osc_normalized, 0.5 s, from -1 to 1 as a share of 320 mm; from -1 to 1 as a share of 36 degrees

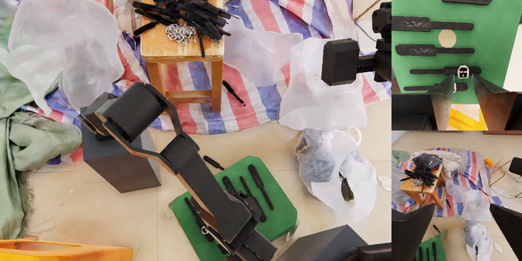R 277 -91 282, 59 48 -65, 63 -78 0, 86. L -56 -39 -86, 3 0 -100, -45 -89 -1, 27. Camera -145 -42 742, 31 21 -93, 53 -85 -2

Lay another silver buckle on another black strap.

[0.000, 0.000, 0.000, 0.000, 0.000, 0.000, -1.00, 0.000, 0.000, 0.066, 0.000, 0.000, 0.000, 0.37]
